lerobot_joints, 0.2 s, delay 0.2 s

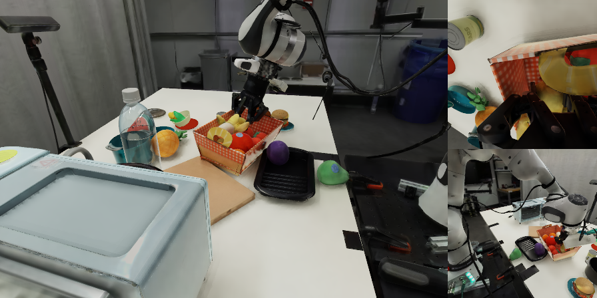R joints -2 19 -22 -126 51 147 -127, 552 -205 82, 30 19 -93, -86 47 -18, 38. Camera 410 579 439, 22 -84 -49, -97 -24 -1
{"j1.pos": -1.6, "j2.pos": 19.4, "j3.pos": -22.1, "j4.pos": -126.1, "j5.pos": 50.5, "j6.pos": 147.5, "j7.pos": -127.1, "grip.pos": 43}

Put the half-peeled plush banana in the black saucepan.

{"j1.pos": 0.9, "j2.pos": 5.8, "j3.pos": -26.2, "j4.pos": -130.2, "j5.pos": 32.2, "j6.pos": 142.3, "j7.pos": -112.9, "grip.pos": 1}
